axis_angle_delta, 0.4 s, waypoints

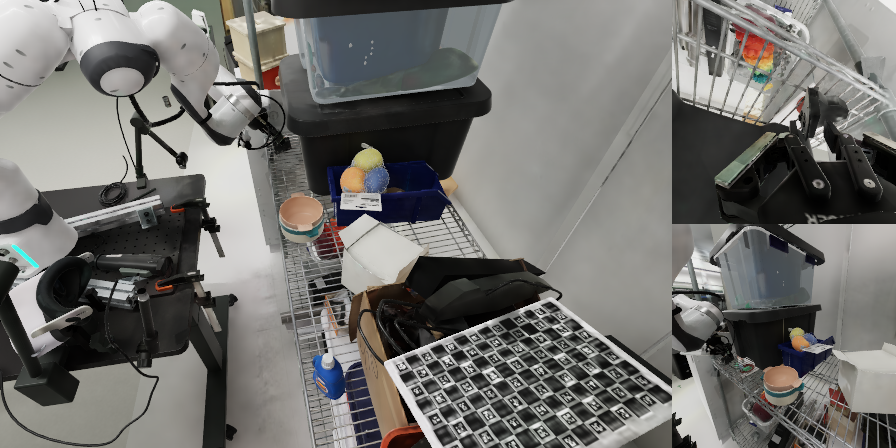R 564 454 60, 45 30 -84, -56 83 -1, 36. Camera 613 -675 776, 9 69 -72, 99 -13 0

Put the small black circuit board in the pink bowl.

position: 0.6 0.6 -1.7; rotation: 0.23 -0.42 -0.88 1.5; gripper: 3.6
